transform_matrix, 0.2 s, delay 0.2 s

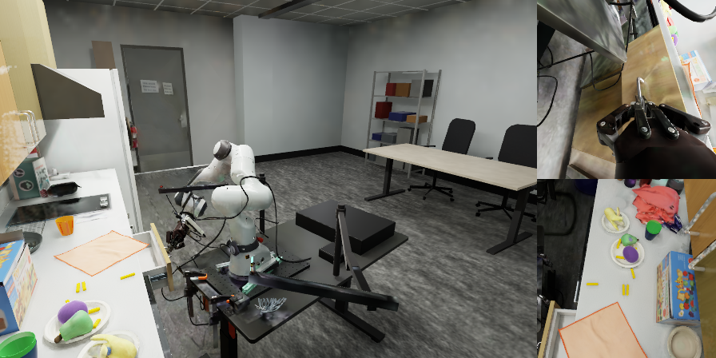R 178 -417 -112, 77 48 -42, 54 -15 83, 9. Camera 701 971 716, -63 -72 -30, -75 66 0
matrix: -0.334 0.539 0.773 0.178 0.867 -0.146 0.477 -0.417 0.370 0.829 -0.418 -0.112; gripper: 0.009

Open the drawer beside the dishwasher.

matrix: -0.334 0.560 0.759 0.148 0.872 -0.122 0.474 -0.410 0.358 0.820 -0.448 -0.113; gripper: 0.000
